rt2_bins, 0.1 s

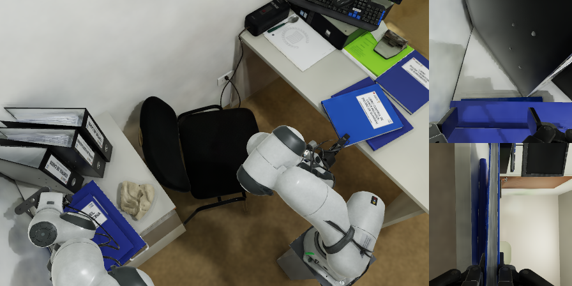R 260 -686 35, 13 -99 2, -1 2 100, 17. L 699 417 118, 53 6 -85, 10 -100 0, 89. Camera 137 105 1358, 31 -23 -92, -60 -80 0

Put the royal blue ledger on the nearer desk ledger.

0 128 128 128 128 128 128 255 128 128 128 128 128 128 1
